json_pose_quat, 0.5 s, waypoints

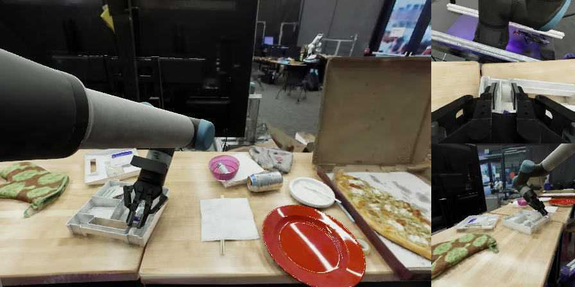R 327 89 59, -77 -4 -64, -19 97 17, 21. Camera 15 -242 518, 83 29 -47, 34 -94 3
{"arm": {"position": [0.327, 0.089, 0.059], "rotation": [0.424, 0.123, -0.896, -0.035], "gripper": 0.021}}

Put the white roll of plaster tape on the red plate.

{"arm": {"position": [0.320, 0.088, 0.049], "rotation": [0.428, 0.124, -0.895, -0.036]}}
